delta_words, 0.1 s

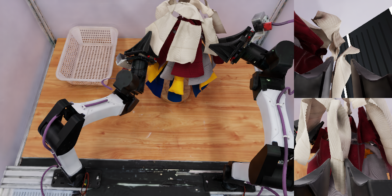R 211 556 521, -82 -14 56, 54 12 83, 25. L 1 568 567, 17 -38 91, -68 -71 -17, 29. Camera 962, -2 87 50, 100 2 0

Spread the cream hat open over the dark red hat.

R right 0 close 25 L left 2 up 5 near 2 tipaway 1 open 1
